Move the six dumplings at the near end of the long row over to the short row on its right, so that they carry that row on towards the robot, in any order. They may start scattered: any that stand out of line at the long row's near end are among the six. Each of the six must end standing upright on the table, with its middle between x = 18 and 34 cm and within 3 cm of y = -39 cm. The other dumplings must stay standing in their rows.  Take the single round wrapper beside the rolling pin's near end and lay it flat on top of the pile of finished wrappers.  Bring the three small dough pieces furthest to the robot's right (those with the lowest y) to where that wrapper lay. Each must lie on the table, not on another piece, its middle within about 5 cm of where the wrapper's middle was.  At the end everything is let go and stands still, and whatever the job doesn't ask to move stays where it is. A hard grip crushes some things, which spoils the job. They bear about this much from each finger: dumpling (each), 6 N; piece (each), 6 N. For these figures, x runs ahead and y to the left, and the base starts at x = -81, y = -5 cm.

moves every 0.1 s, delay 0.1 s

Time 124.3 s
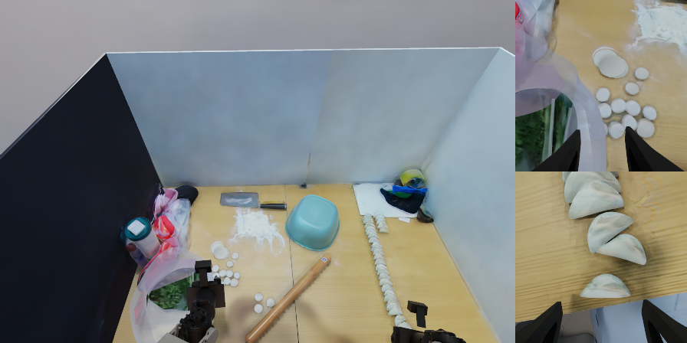C547 R612722288504597526598501480065e633626178 L466699326493564576600500509035e425640188 E500547

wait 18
R500503500
R500504501
R501507503e512497511
R500510503499499500500e515496515
R504508505
R506505509
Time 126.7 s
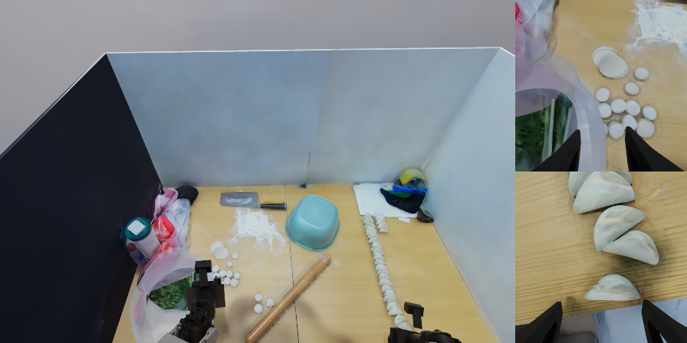C547 R611725288503597524598501480065e636625181 L466699326493564576600500509035e425640188 E500547

R501504506
R500505503e510497510
R498507501e512495511
R502505502
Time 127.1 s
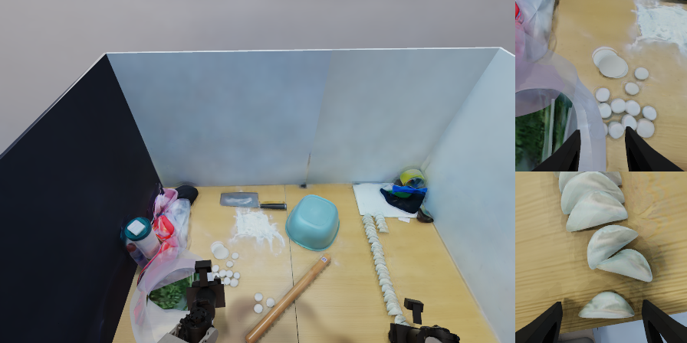C547 R611726290504597525598501480065e637625184 L466699326493564576600500509035e425640188 E500547

R507502505
R502503502
R500505499
R500504499e508497506
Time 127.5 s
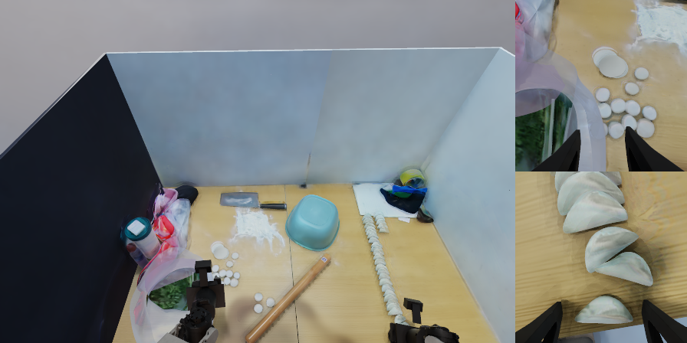C547 R613727291504597525598501480065e639624186 L466699326493564576600500509035e425640188 E500547

R500504500e509496507
R501502501
R501502500
R498502499
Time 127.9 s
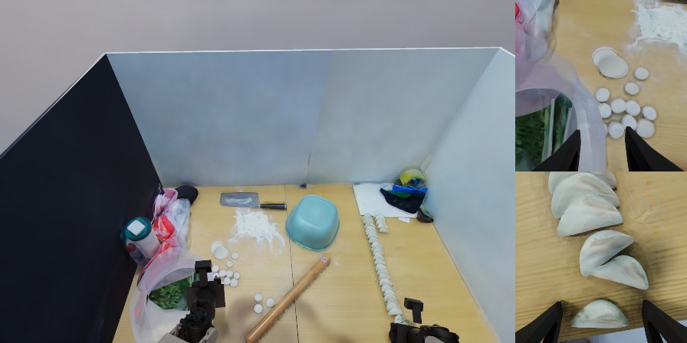C547 R613727292505597525598500481065e641623188 L466699326493564576600500509035e425640188 E500547

R498502498
R499503499
R499503499
R499502499
R499502499
R499502499
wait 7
R500500500
R500499500
R499499497
R499500494
R500500494
